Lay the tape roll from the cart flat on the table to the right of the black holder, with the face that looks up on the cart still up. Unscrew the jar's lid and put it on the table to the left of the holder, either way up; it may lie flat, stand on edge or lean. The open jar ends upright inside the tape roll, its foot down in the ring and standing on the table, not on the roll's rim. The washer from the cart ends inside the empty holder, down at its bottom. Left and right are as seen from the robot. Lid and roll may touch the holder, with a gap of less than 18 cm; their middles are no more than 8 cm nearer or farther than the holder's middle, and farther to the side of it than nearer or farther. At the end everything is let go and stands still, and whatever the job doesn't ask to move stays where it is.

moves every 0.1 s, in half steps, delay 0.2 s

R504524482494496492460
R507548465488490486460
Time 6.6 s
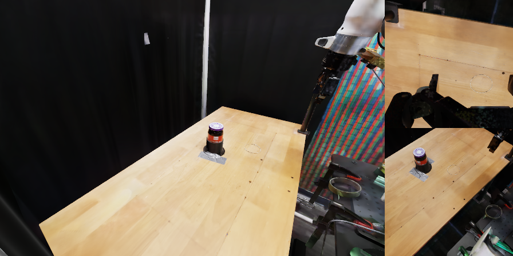C528 R621548396498598521453518414088e697445298

R507564452483486480460
R510574444481484475469
R510576442480482472479
R509572446481482473488
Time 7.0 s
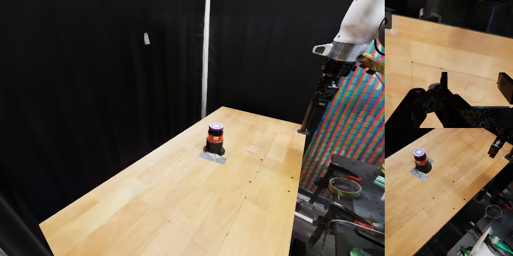C528 R622554392503599516457516411063e695444301

R509572446480482472500
R512574445480482472500
R511570447479482474500
R511572447479482474500
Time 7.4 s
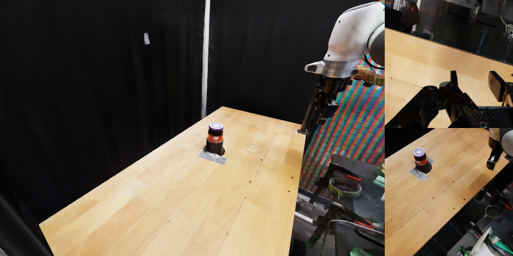C528 R623566383514599508466512407045e689441307

R512574445480482472500
R509572446480484472500
R513572447481486475500
R516572452483488475500
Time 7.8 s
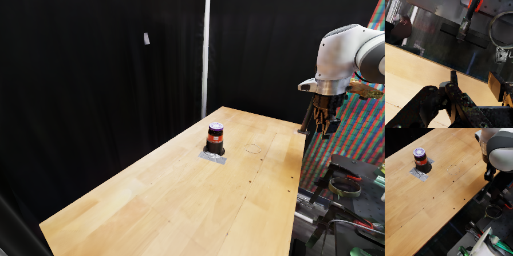C528 R625576376525597501474508404045e681440314

R516568459485490480500
R507550473490494486500
R506542481495496490500
R509536486498498493500
